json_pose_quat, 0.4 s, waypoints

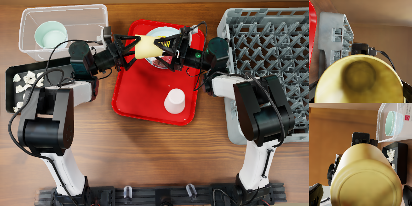R 439 3 190, 30 96 1, 4 -1 -100, 85. L 453 69 188, 43 -90 -3, 5 -1 100, 76. Camera 17 27 914, 32 -1 -95, -3 -100 0
{"right": {"position": [0.439, 0.003, 0.190], "rotation": [0.699, -0.699, 0.091, -0.121], "gripper": 0.085}, "left": {"position": [0.453, 0.069, 0.188], "rotation": [0.683, 0.695, 0.174, 0.141], "gripper": 0.076}}

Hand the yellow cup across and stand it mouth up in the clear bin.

{"right": {"position": [0.400, -0.035, 0.215], "rotation": [0.596, -0.787, 0.059, -0.148]}, "left": {"position": [0.474, 0.093, 0.222], "rotation": [0.615, 0.756, 0.125, 0.186], "gripper": 0.035}}
